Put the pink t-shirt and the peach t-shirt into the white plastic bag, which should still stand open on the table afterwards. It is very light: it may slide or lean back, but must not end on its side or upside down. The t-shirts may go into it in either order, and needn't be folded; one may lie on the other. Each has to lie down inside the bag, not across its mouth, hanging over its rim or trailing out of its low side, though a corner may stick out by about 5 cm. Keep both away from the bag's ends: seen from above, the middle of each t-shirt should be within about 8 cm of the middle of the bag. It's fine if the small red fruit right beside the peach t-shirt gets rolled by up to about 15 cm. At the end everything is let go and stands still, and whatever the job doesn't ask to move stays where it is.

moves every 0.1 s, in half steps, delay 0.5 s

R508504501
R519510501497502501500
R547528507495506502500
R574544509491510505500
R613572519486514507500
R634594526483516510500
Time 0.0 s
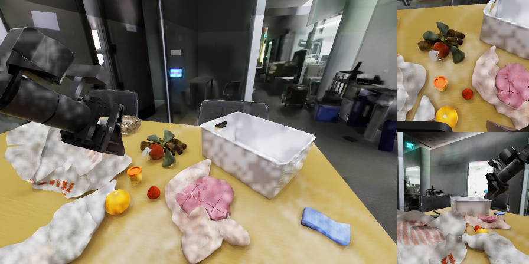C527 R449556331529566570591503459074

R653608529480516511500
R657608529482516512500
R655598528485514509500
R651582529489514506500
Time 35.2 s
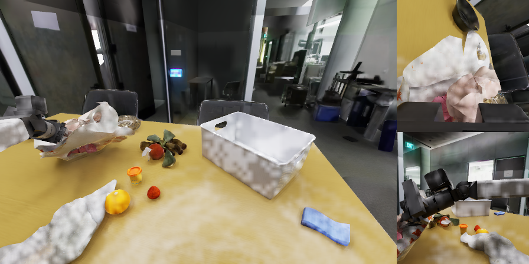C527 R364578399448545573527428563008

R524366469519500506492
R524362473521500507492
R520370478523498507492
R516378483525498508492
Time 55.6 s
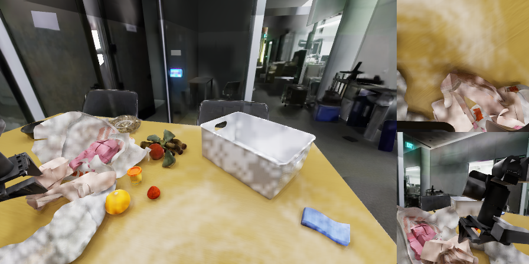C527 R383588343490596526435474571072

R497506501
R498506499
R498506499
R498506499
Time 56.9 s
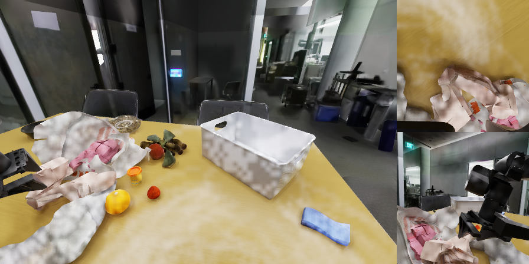C527 R383585344489595530436471571072

R473484513505588550500
R469486513505596554500
R469492513504602558500
R469494513504604558500
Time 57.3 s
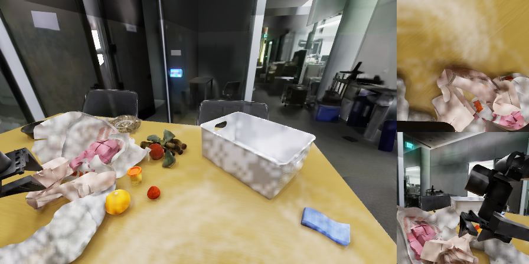C527 R384585343489594531446468578072

R472496514506606559500
R474496515506608559500
R474498515508608560500
R474502515506610559500
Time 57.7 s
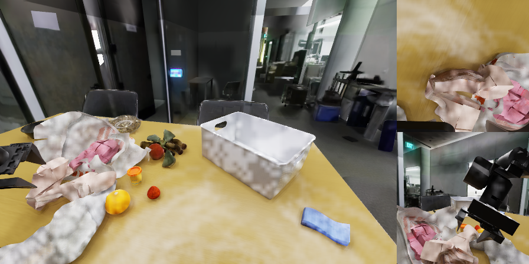C527 R383582344483590541489457590072

R474506515506608559500
R475512513506608559500
R477516514505604556500
R479520513504600552500
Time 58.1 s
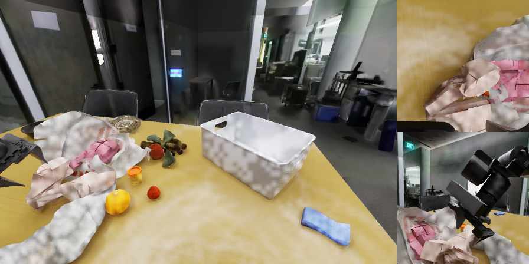C527 R380582345483584552545460580072

R483524510501586544500
R485526509500574537500
R491522507500554526500
R494520504499538517500
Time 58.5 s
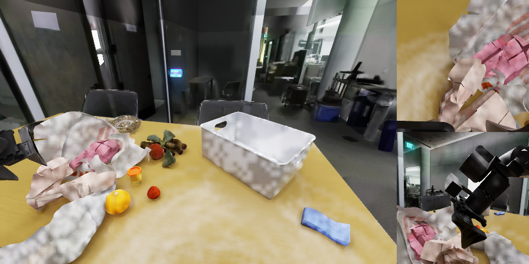C527 R378581345489578561583474549072

R497516503499522508500
R497516501498512504500
R498518499496506500500
R498518499
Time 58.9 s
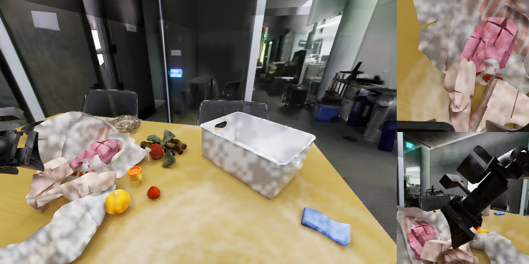C527 R375583345500575567600497504072

R496518498
R498516499
R499512497
R502508496
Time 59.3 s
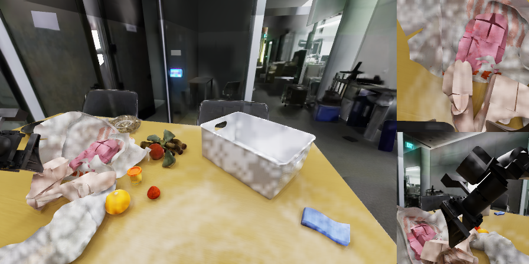C527 R374583346503574568600504492072

R502504496
R502502496
hold
hold
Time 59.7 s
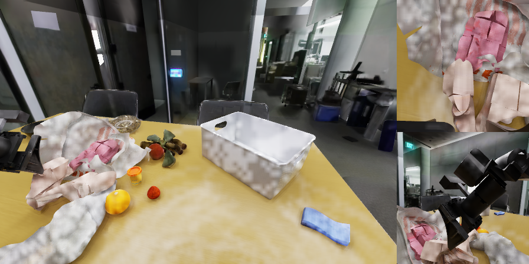C527 R373584346504574567600503491072

R502504501
R501508503
R501522507
R499532513
R498542521
R494544530506498502500
R491546533507498503500
R492548536507498503500
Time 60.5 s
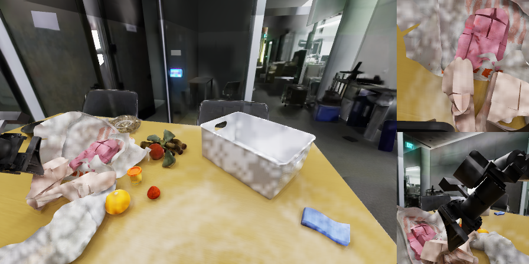C527 R374586346504575566600503491072

R492542536508498506500
R494538534508498506500
R496526531508498506500
R494520526508498506500
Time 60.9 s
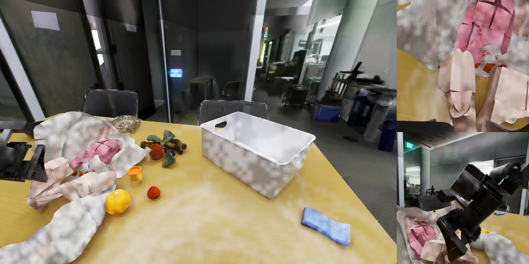C527 R374594346506577564600500491072

R493512523508498506500
R494508519507496505500
R495500517505496504460
R496496516505498504460
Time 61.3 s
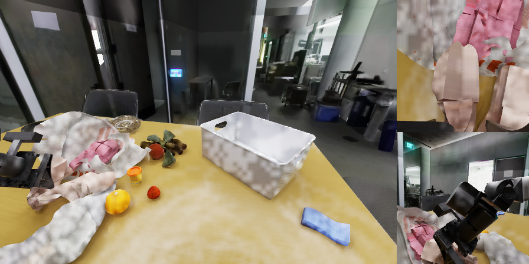C527 R374603348506577564600500490072

R496496514505498504460
R497498512503498503461
R501498509502498501463
R499500508502498501464
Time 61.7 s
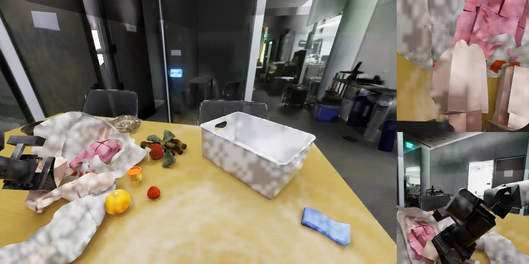C527 R373606349506576565599501490066

R500500506502498501464
R500500504
hold
hold
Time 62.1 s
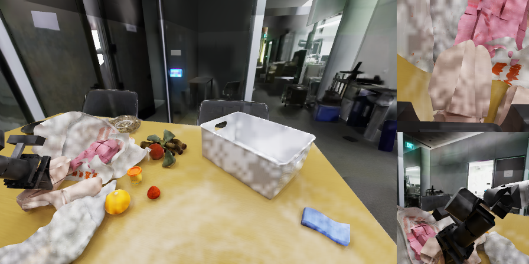C527 R373605350505575566600502490036

hold
hold
hold
hold
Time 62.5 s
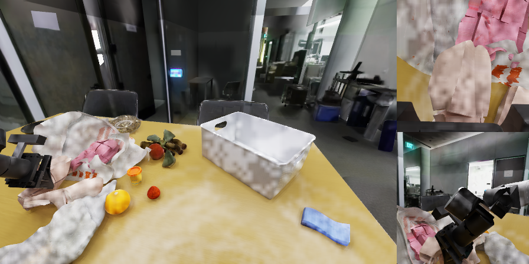C527 R373605351504575567600503491036

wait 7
R499494497
R500488496
R499472491
R500456489
R498428484
R498402484
R496380483506498502490
R496372479507494503490
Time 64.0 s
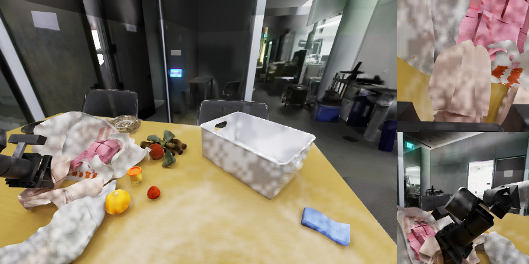C527 R373605351504574567600503491036

R499370476508492501490
R502368470506490500490
R502366470507488499490
R499374471505486498490
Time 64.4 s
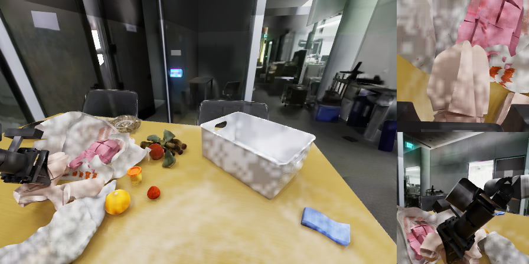C527 R373598350504576565600502492035

R500404474502486496490
R501430472498486495490
R505460474494488493490
R503472477496490494490
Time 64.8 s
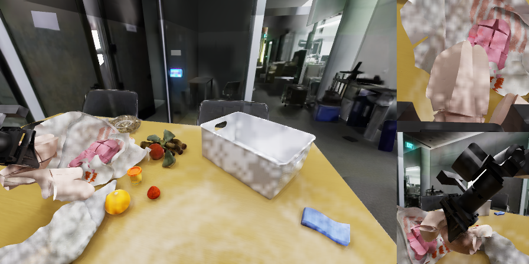C527 R373578348501572569600504494035

R501482481498494495490
R500486485
R498486490
R496482494
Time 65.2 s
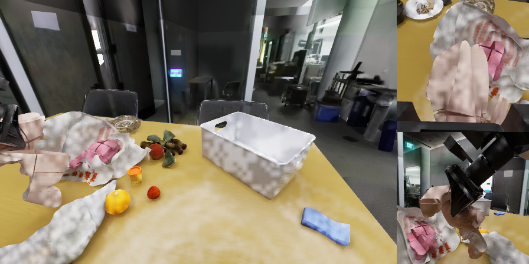C527 R372562347497569573600506499035

R497482497
R496480498
R498482499
R500486500
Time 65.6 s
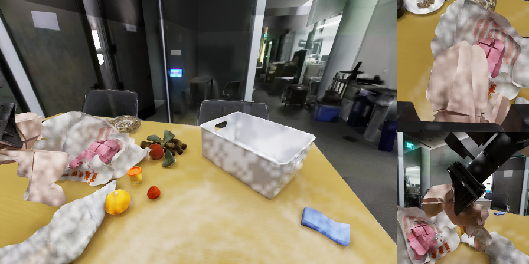C527 R373561345497571570600503501035

R500494500
hold
hold
hold
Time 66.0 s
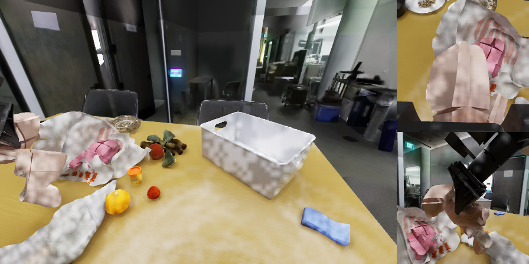C527 R373560345496571571600503502035

hold
hold
hold
hold
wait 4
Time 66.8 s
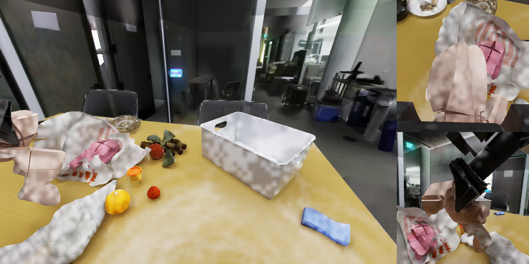C527 R373559345496570571600503503034

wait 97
R502494505502498501490
R503486508506498500490
R505464519517498501490
R509444530528498501490
R515412552542498503490
R525388569555500504490
R537374587566502504490
R543370600570504503490
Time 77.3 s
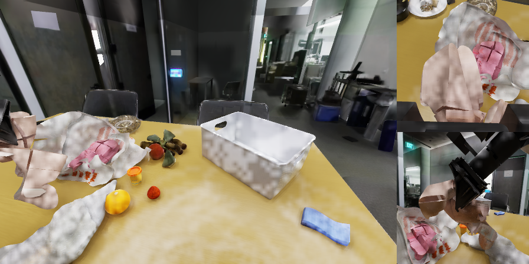C527 R372558345496569572600503503032

R546386613566504502490
R544402623562506502490
R542432628552506500490
R535458634544506499490
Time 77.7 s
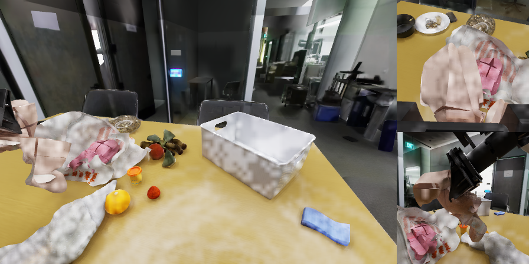C527 R373551352493558581600504505032

R528500631529504497490
R524530623519504497490
R518548597505502498490
R515554573498502499490
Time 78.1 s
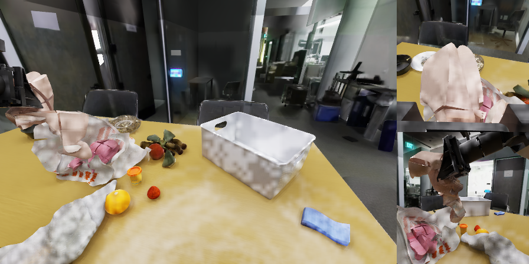C527 R381538368496532595600505502032

R508548547494500500490
R507538529493498501490
R505518515495498502490
R506508507
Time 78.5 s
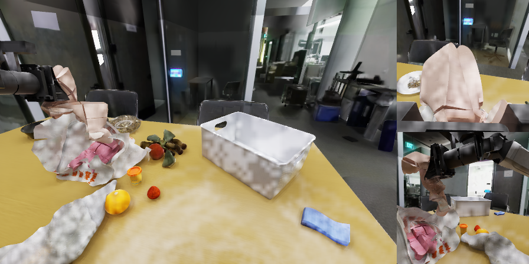C527 R387540387502521598600505497032

R504504502
R504504502
R504506502
R504506500
